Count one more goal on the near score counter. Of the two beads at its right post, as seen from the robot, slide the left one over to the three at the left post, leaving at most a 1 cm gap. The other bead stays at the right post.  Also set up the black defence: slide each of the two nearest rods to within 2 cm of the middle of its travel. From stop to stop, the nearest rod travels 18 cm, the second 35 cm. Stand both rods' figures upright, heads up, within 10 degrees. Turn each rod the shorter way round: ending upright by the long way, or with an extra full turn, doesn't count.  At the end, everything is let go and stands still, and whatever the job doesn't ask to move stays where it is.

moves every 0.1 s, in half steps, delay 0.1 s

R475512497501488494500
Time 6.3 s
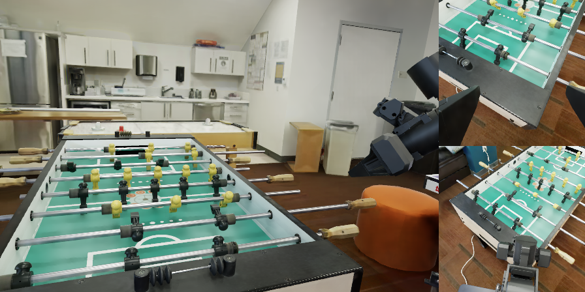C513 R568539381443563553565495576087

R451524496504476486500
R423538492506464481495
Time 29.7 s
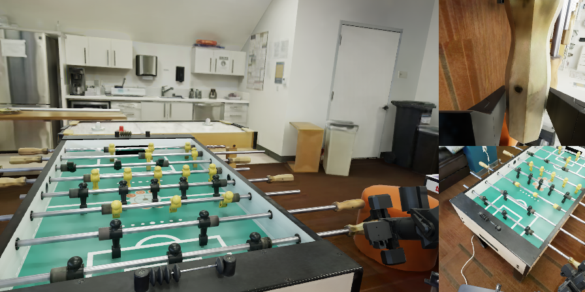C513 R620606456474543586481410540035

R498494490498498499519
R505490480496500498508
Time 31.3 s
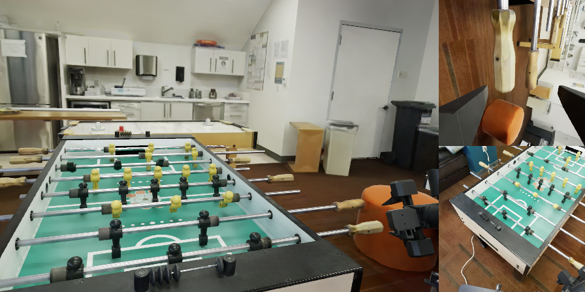C513 R624590440474545586481411541071

hold
hold
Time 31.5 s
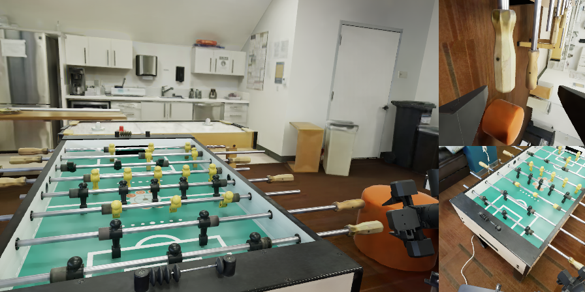C513 R624590440474545586481411541071

hold
hold
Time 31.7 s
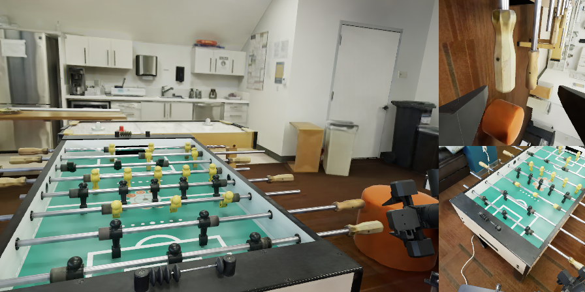C513 R624590440474545586481411541071

hold
hold
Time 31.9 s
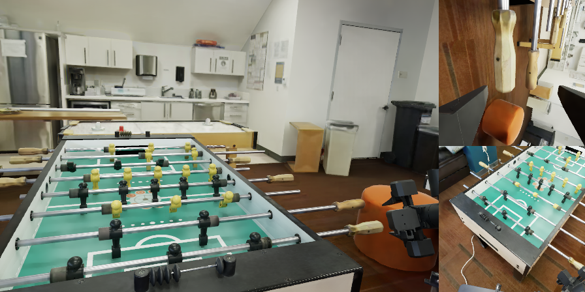C513 R624590440474545586481411541071

hold
hold
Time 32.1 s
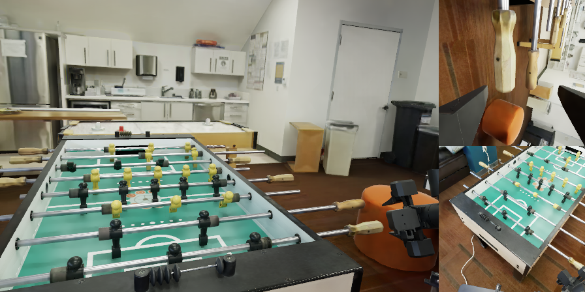C513 R624590440474545586481411541071

done
